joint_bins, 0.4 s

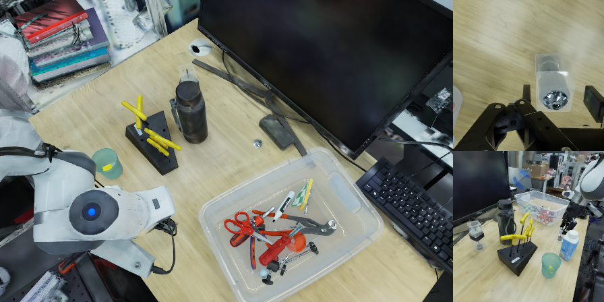R joints -5 1 16 -161 43 173 -61, 402 37 77, 18 11 -98, -48 88 1, 62. Camera 424 -219 854, 28 35 -89, 78 -62 0

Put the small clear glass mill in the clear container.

129 128 127 128 129 128 127 179
